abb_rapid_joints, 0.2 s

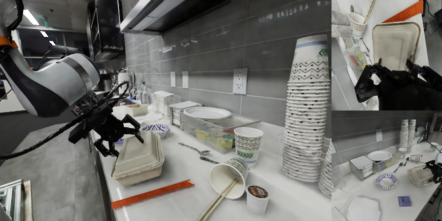R joints 9 -16 -20 -167 -116 159 43, 385 -59 64, 52 -34 -79, -64 46 -62, 88. Camera 142 -518 314, 63 74 -22, 76 -65 -3
MoveAbsJ [9.5,-16.0,-20.5,-166.5,-115.8,159.4,43.4], vmax, fine, tool0;
g_MoveTo 88.1;

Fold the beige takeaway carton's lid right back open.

MoveAbsJ [10.0,-14.1,-20.4,-165.7,-115.7,158.7,44.0], vmax, fine, tool0;
